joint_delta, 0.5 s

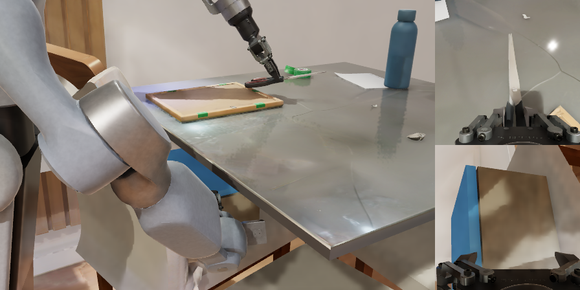R joints -23 80 -65 40 115 -22 -31, 399 172 -236, 9 91 -40, 2 -40 -92, 102. L joints 137 23 -84 -87 -94 32 4, 601 368 55, 51 -22 -83, -36 -93 2, 28. Camera 263 -749 319, 15 92 -36, 99 -16 0

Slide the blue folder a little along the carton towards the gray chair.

R501495499501499498496499 L470611580661591487712472
